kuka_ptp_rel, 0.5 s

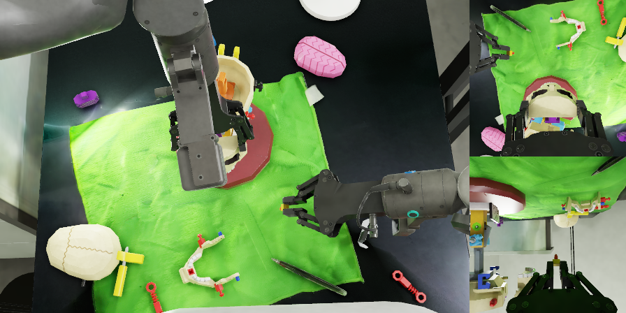R joints 79 68 -124 -115 -132 10 -24, 269 -63 137, 5 87 -50, -100 5 0, 9. L joints -115 21 122 -93 -30 -30 -68, 330 40 234, -26 -12 -96, -9 99 -10, 63. Camera 105 19 891, 30 -1 -95, -3 -100 0

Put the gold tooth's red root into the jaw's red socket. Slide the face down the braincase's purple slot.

R: PTP_REL {A1 0.50, A2 -0.09, A3 -0.64, A4 0.04, A5 0.08, A6 0.17, A7 0.08}
R: GRIP(0.0)
L: PTP_REL {A1 -4.59, A2 -6.05, A3 3.57, A4 3.93, A5 -0.89, A6 -11.61, A7 -1.20}
L: GRIP(21.4)
